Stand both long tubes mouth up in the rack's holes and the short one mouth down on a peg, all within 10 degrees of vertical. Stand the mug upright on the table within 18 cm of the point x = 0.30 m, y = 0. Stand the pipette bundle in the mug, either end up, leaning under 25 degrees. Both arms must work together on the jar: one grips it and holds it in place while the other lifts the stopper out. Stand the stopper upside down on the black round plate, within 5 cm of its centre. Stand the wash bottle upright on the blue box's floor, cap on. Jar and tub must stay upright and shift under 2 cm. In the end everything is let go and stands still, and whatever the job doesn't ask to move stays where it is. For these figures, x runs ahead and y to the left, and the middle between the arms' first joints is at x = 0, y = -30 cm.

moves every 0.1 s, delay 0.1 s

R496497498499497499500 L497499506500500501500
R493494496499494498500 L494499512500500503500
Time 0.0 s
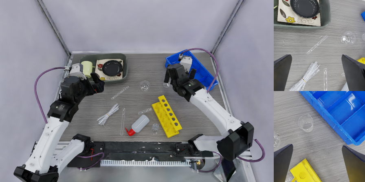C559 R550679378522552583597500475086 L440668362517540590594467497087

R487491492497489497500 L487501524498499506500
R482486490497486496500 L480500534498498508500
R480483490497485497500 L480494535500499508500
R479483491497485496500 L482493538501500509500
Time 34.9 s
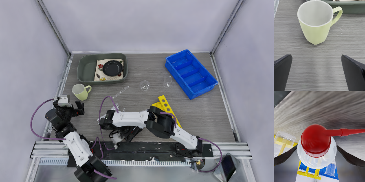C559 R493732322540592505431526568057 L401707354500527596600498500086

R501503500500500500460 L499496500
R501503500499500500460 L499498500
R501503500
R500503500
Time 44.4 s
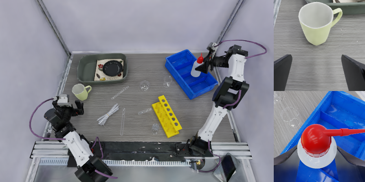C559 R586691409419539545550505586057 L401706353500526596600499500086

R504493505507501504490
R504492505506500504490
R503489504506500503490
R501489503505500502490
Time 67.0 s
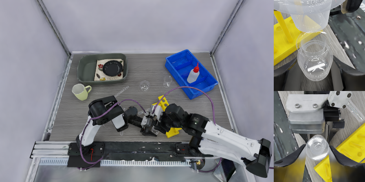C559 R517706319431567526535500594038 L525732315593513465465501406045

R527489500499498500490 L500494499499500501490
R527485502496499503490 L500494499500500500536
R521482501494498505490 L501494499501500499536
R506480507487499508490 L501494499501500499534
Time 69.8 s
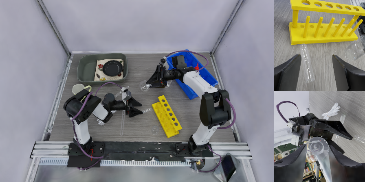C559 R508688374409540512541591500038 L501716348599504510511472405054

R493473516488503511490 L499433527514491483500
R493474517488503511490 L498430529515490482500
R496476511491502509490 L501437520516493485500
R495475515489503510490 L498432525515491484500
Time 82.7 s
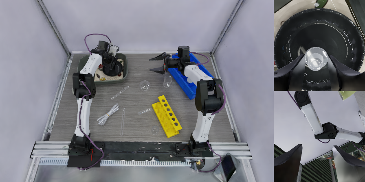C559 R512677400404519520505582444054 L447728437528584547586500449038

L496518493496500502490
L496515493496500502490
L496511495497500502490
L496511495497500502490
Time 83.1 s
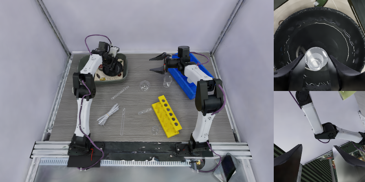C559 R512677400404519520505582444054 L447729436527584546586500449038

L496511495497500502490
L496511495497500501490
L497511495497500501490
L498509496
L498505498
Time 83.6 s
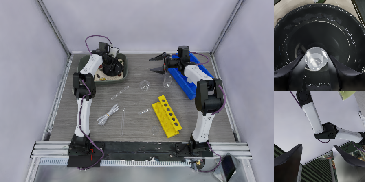C559 R512677400404519520505582444054 L447731436527585545586500449038

L498502499
L498502498
L498502499
L498502499
L498502498
L499502498
L499502499
L499502499
L499502499
L499502499
L499502499499500500514
L499502499499500500513
L499502499499500500513
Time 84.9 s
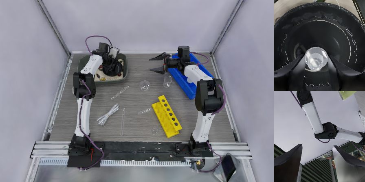C559 R512677400404519520505582444054 L446732436526585545586500449043

L502502497
L503502497
L503502497
L503502497
R503498498501500498500 L502490497
R506496495502499496500 L502479496500500500500
R511493491503499493500 L501465495501500500500
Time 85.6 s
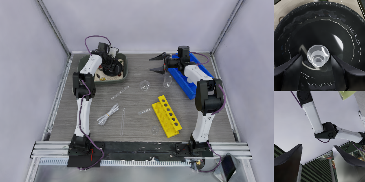C559 R512677400404519520505583444054 L446732436526586544586500450050

R516492488504499492500 L501450498504500499500
R519491484504500491500 L501435500506500499500
R516492484503500492500 L501434505509500499500
R520496481502499489500 L503430498508501500476
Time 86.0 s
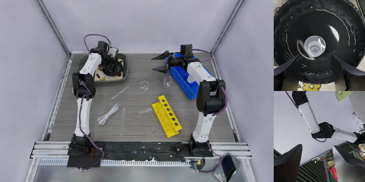C559 R516675398405524520510584447054 L445727433526588541586498450050

R525501479501499486500 L505433488504501502476
R523504480500499487500 L505437487504501503483
R528507476498499486500 L510440480502503505500
R529509472498498484500 L517457468497505508500
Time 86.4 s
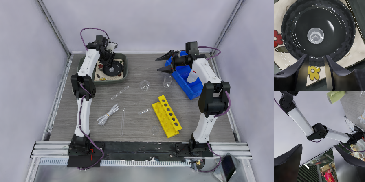C559 R523674396408533522519585450054 L445715431524588541586500450026

R529508472498498484500 L519463463495506509500
R534508469499498482500 L522469461495506511500
R538508466498497480500 L521474459494506512500
R536507466498497480500 L516474462495505512500
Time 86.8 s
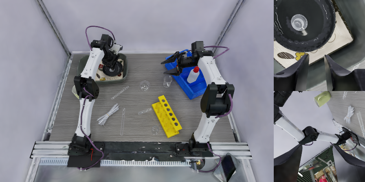C559 R532676391414546523531581450054 L451712420518594530583502444026

R537506466498497480500 L517474462496505511500
R536508464497497480500 L519475463497504510500
R537507464497497480500 L521477462498504510500
R528505470497497485500 L516474471500502507500
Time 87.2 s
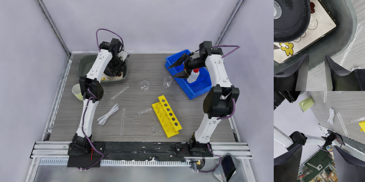C559 R543678386424561523545574451054 L457714409508598517578505437026

R528505471497497485500 L517474472502501506500
R529505470497497484500 L518475473503500506500
R534505469497497482500 L519480468502500508500
R528503472498497485500 L517477477505500506500
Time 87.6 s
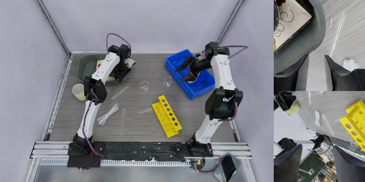C559 R552679380434572522556567451054 L463717398498600508573507432026

R531502471498497484500 L517487479505502507500
R533504469497497483500 L513495482505502508500
R537505468496498482500 L510500485505503509500
R541506466496498480500 L507499493507502507500
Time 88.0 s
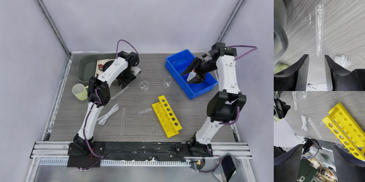C559 R561680376446581524566558452054 L468722388488599502567510427026

R542507464496497479500 L505497499508501504500
R539507465495497480500 L503496502508500503500
R540510463494497480500 L502489505508499501500
R540514462492497480500 L503484508509498499500
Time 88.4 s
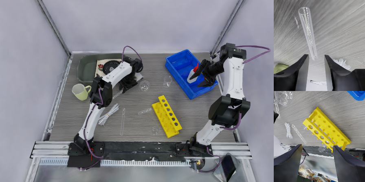C559 R574680370463589526575545452054 L468728385480598501563514423026

R538516463491497481500 L503482508509498498500
R539517462490497481500 L503482507508498498500
R540517462490497481500 L503481506507498498500
R539517463491497482500 L503480506507498498500
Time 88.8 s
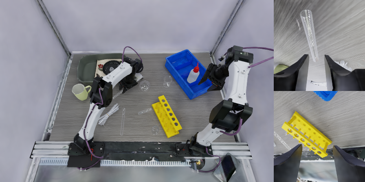C559 R585682363480595524582530451054 L468729385479598502563515423026

R536515467492497483500 L503481505507498498500
R531513472493497485500 L503481505507498497500
R526512477494496487500 L503484504505499497500
R521512479494497489500 L502491502503500498500
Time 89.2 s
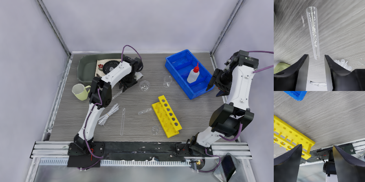C559 R595685356495598521586515451054 L468725386480598507564518425026

R518511481494497491500
R514510483494498493500 L500506499
R510508485494498495500 L500507499
R508509485494499496500 L500507499
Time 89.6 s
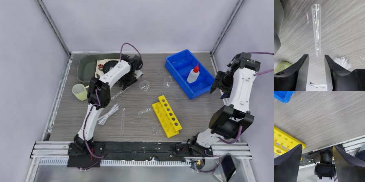C559 R600686354502598520587508452054 L469722387482598510565519426026

R507509484494499497500 L500507498
R508509483494499497500 L500506499
R509509483494499496500 L500506499
R506509484494499497500 L500506499
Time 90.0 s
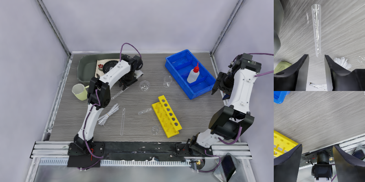C559 R602686352505598519587505452054 L469722387482598510565519426026

R504508486495499498500 L500506498
R502508488495499499500 L500506499
R501507489495499499500 L500505499
R500508489495499500500 L499504499
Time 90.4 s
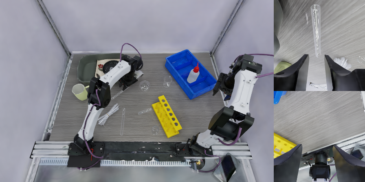C559 R604687351507598519588503452054 L469723387482598509564519426026

R500508488494499500500
R500506490495499500500
R500503493496500500500
R499502495
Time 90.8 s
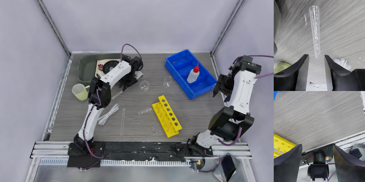C559 R604688350507598517588501452054 L469724387481598508564518426026

R498501495
R498501496
R498501497 L500498500
R499500498 L500498501
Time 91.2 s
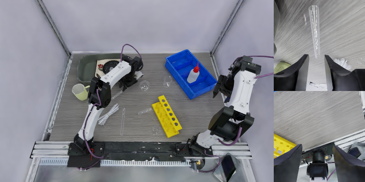C559 R604688349508599515588501452054 L469724387481598508564518426026

L500498501
L501498501
L501498501
L501498501
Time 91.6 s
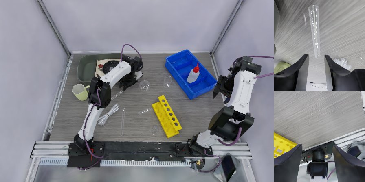C559 R604688348507599514588501452054 L469724387481598508564518426026

L501498501
L499503502500499501500
L499509503499498502500
L497521505498498503500
L496533507497497504500
L495538507497497504500
L494536508498497504500
L493525507500497503500
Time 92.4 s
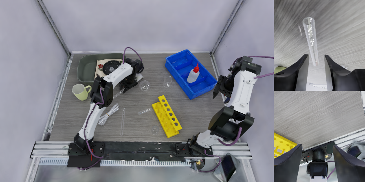C559 R604688348507599514588501452054 L469732387479598504564517425026

L492518505500497502500
L491513503500497502500
L491511501499497502500
L492509501499498503500
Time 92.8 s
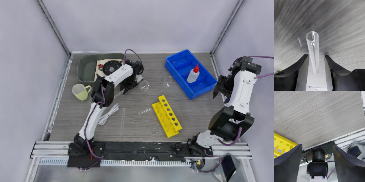C559 R604688348507599514588501452054 L469736388479598504564517425026

L493508501499498503500
L493507500499498503474
L493507500499498503474
L493507500499498502484
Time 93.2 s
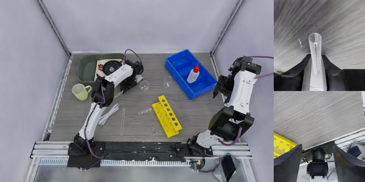C559 R604688348507599514588501452054 L468736388478597505564518426015

L494507500499498502486
L496506499499498501486
L497506498499498501486
L499506498
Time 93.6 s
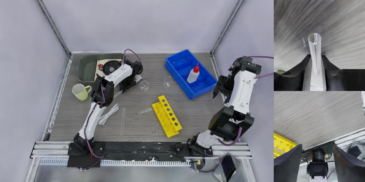C559 R604688348507599514588501452054 L467736389477597505565519426015

L500506497
L499501496498499500490
L498495495497500501490
L499483495497500501490
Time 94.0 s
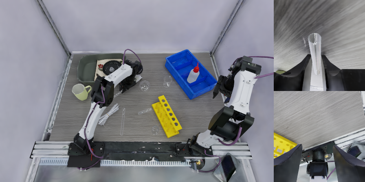C559 R604688348507599514588501452054 L467736389476597505565520427015

L500472496
L500468498499500500490
L501464499
L502468500
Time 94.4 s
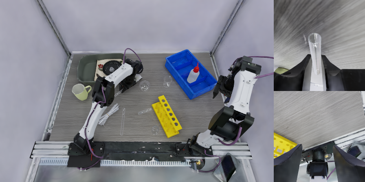C559 R604689348507599514588501452054 L467734389475597503565519426015

L502474500
L501481498
L501484498
L502484499
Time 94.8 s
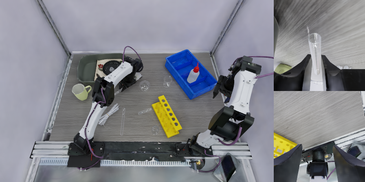C559 R604688348507599514588501452054 L467731389475597503565519427015

L502484500
L502485500502500497490
L502487501502500497490
L502489500
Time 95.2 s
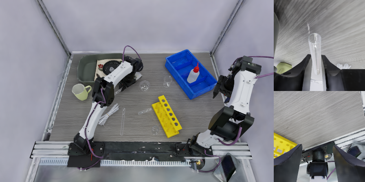C559 R604688348507599514588501452054 L467730389475597502565519427015

L502489500
L502489501
L501490502
L501491502
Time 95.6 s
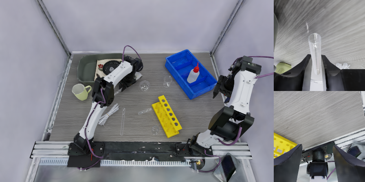C559 R604688348507599514588501452054 L467729388476597502565518427015

L500495501
hold
L500502500
L499504500
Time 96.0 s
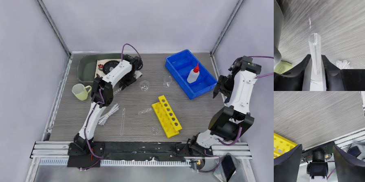C559 R604688348507599514588501452054 L467726389477597504566519427015

L499504500
L500504500
L500504500
L500504500
L500504500
L500504500
L500503500
L505497500501500498490
L511491501503500495490
L523475501507500488490
L535458501512500482490
L547443498516501477490
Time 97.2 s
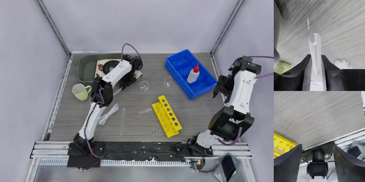C559 R604688348507599514588501452054 L469725389480598504567516427015

L555435495519501474490
L564440488519504473490
L568450484517505474490
L564464484515505477490
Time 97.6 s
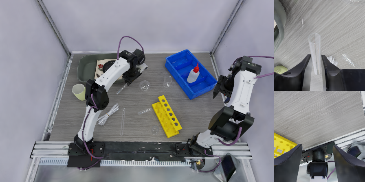C559 R604688348507599514588501452054 L481708386502598521568514428015

L559472486514504479490
L554475487513504481490
L541479494511502484490
L542475494512502483490
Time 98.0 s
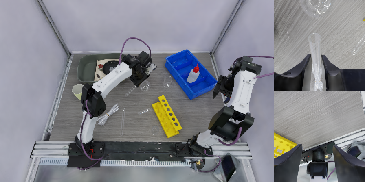C559 R604688348507599514588501452054 L496701380519594529565511425015

L543474490512502482490
L545472486513503481490
L549467482514503478490
L551464481515504475490
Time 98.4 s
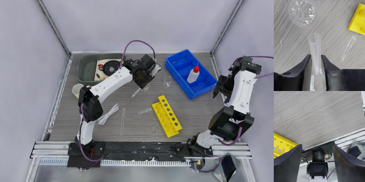C559 R604688348507599514588501452054 L504698375530589535563509423015

L545466486514502476490
L545464487515502474490
L546462486516502472490
L539468490513502476490
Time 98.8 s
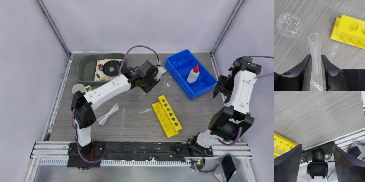C559 R604688348507599514588501452054 L514692367545579542561506421015

L541463488514503474490
L543460489516503472490
L543463484517503470490
L545460480518504469490
